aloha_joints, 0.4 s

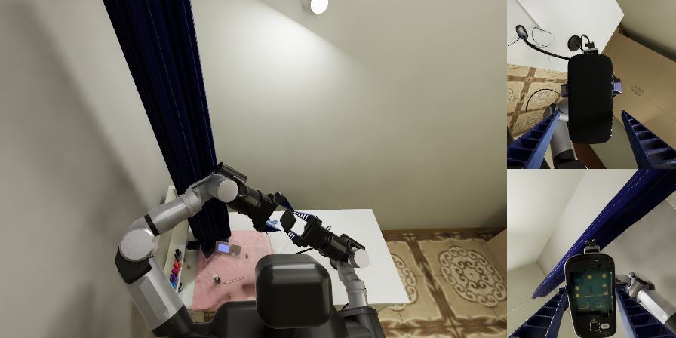R joints -10 -18 -11 -113 -125 58 -27, 383 -88 383, 44 81 38, -55 58 -60, 62. L joints 57 155 92 -93 153 54 15, 364 -68 416, 1 -74 -68, 50 -58 64, 83. Camera -96 56 1184, 68 -2 -73, -5 -100 -1
[0.998, 2.704, 1.603, -1.615, 2.662, 0.941, 0.268, 0.81, -0.178, -0.318, -0.186, -1.972, -2.182, 1.011, -0.476, 0.60]

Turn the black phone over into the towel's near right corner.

[1.001, 2.715, 1.598, -1.620, 2.657, 0.923, 0.264, 0.81, -0.178, -0.318, -0.186, -1.972, -2.182, 1.011, -0.476, 0.44]
